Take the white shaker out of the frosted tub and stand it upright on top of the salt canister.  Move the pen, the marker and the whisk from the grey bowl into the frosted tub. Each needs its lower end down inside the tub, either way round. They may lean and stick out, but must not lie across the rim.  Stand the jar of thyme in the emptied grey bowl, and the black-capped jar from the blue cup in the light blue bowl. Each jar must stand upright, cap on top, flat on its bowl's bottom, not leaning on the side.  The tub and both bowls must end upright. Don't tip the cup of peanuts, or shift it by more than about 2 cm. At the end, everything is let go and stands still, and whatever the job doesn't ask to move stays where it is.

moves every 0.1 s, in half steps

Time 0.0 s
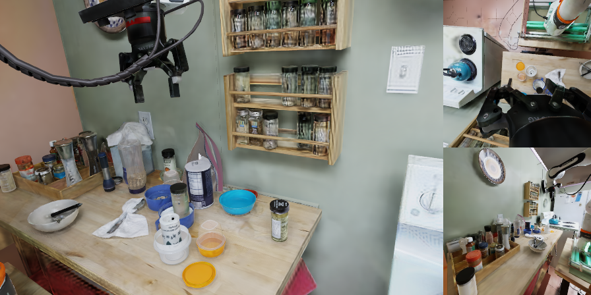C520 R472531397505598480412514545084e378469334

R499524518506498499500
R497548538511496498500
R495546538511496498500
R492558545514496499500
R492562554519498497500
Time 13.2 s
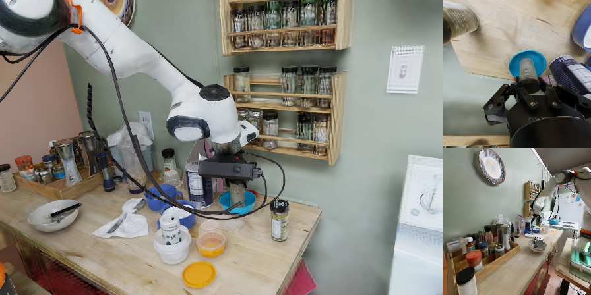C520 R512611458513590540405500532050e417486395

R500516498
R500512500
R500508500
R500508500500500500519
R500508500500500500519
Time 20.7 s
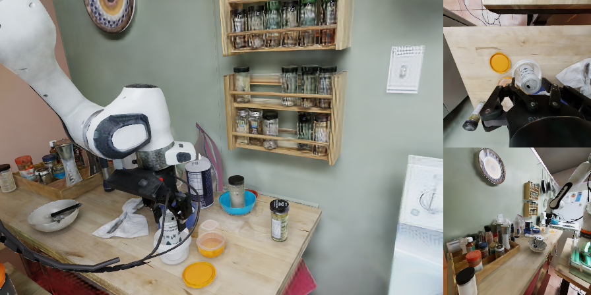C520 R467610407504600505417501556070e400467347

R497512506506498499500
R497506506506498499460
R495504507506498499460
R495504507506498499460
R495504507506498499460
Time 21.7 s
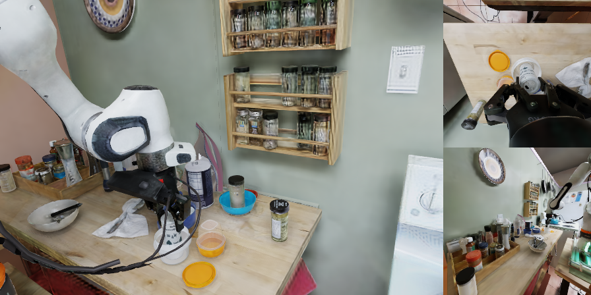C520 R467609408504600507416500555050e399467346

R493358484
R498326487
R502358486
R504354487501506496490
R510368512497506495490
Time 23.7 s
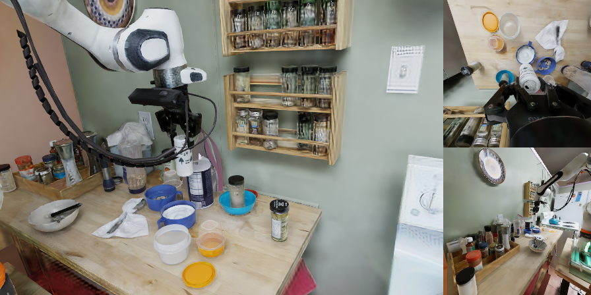C520 R475572449504599510415498553050e399467357

R531494591494506499490
R525494578494506499490
R524494571494506501490
R520494560494506501490
R517492552494506501490
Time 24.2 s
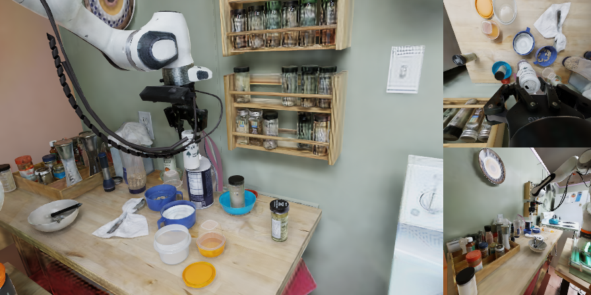C520 R479573462505599510415499553050e402470369

R514490545494506501490
R509490538494506501490
R507490532495506503490
R505490527495506503490
R504490523495506503490
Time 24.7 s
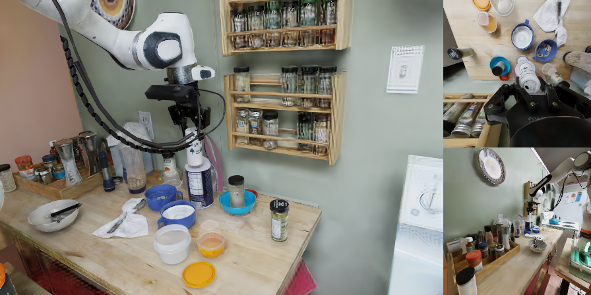C520 R481573468505599510416499554050e404472375

R504488521495504503490
R504488521496504501490
R503488517494504501490
R500490512493504503490
R499490506495504503490
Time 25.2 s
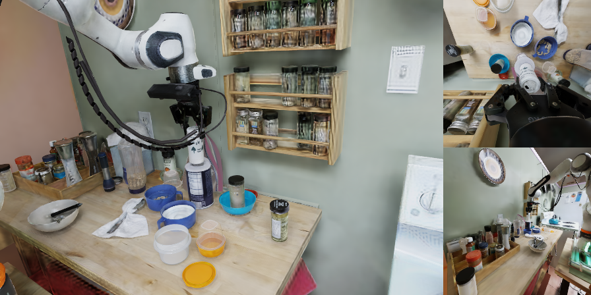C520 R482573471505599510416499553050e404473378

R499490504495504503490
R498490502495504503490
R498488502496504501490
R500490502496504501490
R502494500
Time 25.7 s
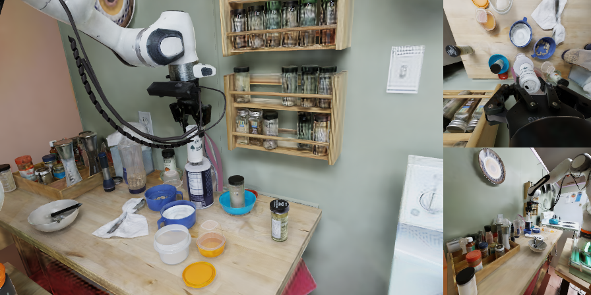C520 R481572472504600508416499554050e405473378

R505498497
R505500497
R505502497
hold
hold
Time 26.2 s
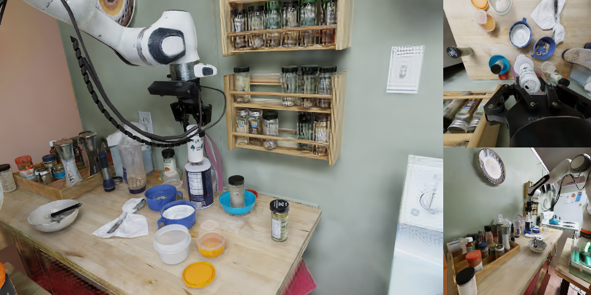C520 R481572472504600508417499555050e405473379

hold
hold
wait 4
R501510496
R503520494
R503528494
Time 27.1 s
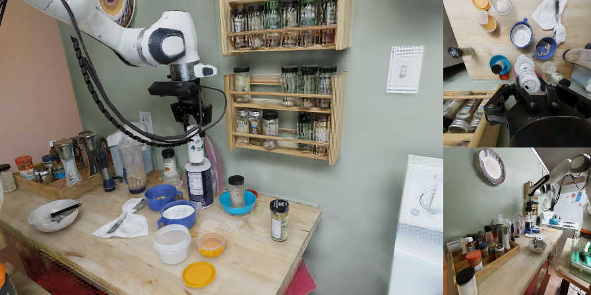C520 R482572471504600507417500555050e405473379

R503534494
R502532498
R502528500
R502520502
R502514502
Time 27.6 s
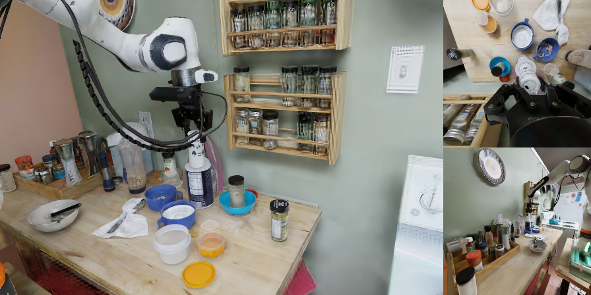C520 R482576470504600505417501555050e406474380

R499510504506500499526
R500510502506500499526
R498510502504500501526
R496508499504500501519
R494502499502500502510
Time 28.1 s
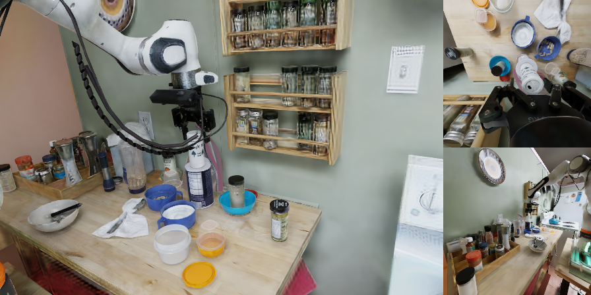C520 R483578471505600507417501556075e406474380

R494498501
R496496501
R496496499
R498496500
R498496498
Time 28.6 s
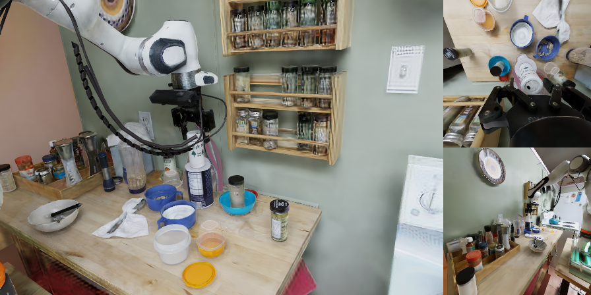C520 R482578471505600507417500556076e406474380

hold
hold
hold
hold
hold
hold
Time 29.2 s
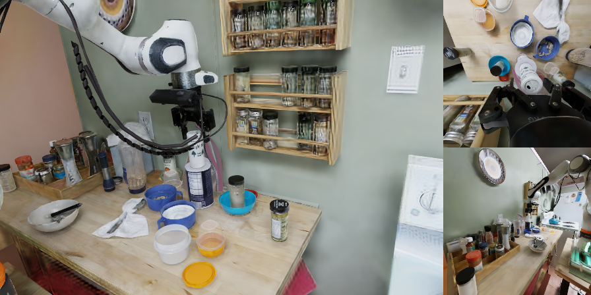C520 R482577471505600507417500556076e406474380

hold
R494470491
R489440484
R463428477500494500500
R444428474500490498500
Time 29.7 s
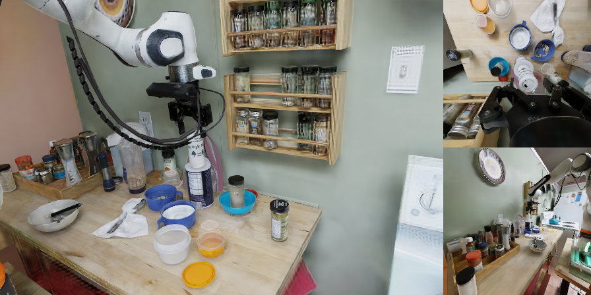C520 R479571469502600508416498555076e404472376

R432440472501488496500
R418470471499478496488
R410494472499468496488
R419508475497468495491
R419516477499462494500
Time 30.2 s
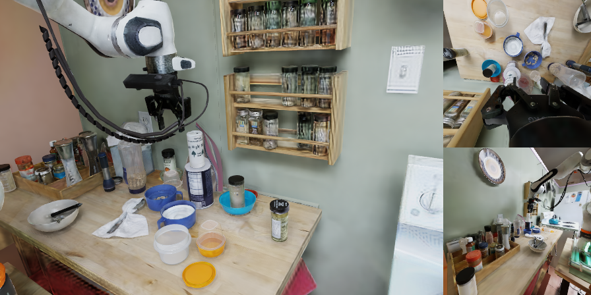C520 R463566466500600508409496541064e399468365

R420520482499456492500
R439516487501464492500
R437518489503460492500
R433518490503456492500
R452514494503464492500
